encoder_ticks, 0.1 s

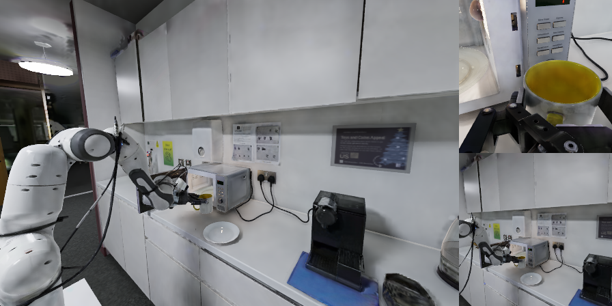R joints 1 13 8 -127 -130 135 -32, 695 12 126, 88 -40 -25, -42 -91 0, 80. Camera -7 -703 540, 80 59 -13, 59 -81 -2
2062,2193,2139,609,568,3579,1684,80

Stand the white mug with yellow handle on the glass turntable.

2076,2191,2154,618,540,3595,1685,40
